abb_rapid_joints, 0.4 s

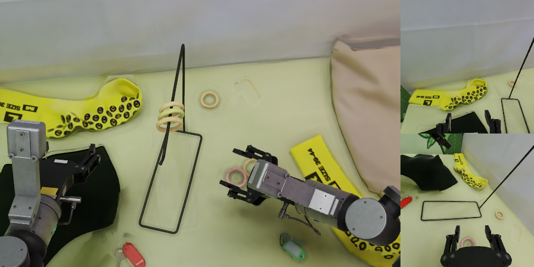R joints 11 50 -39 -107 21 17 21, 430 -59 100, 51 69 -51, 86 -47 22, 52. L joints 8 18 2 -126 -23 60 7, 464 218 164, 80 -12 -59, -16 -99 -1, 70. Camera 172 21 983, 35 -3 -94, -8 -100 0
T_ROB_R: MoveAbsJ [10.6,49.7,-38.9,-107.2,21.1,16.5,20.8], vmax, fine, tool0;
T_ROB_R: g_MoveTo 51.9;
T_ROB_L: MoveAbsJ [8.2,18.3,2.4,-126.1,-23.4,60.3,6.7], vmax, fine, tool0;
T_ROB_L: g_MoveTo 70.4;

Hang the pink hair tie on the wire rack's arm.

T_ROB_R: MoveAbsJ [18.7,46.7,-41.3,-98.1,20.8,21.9,33.7], vmax, fine, tool0;
T_ROB_R: g_MoveTo 51.8;
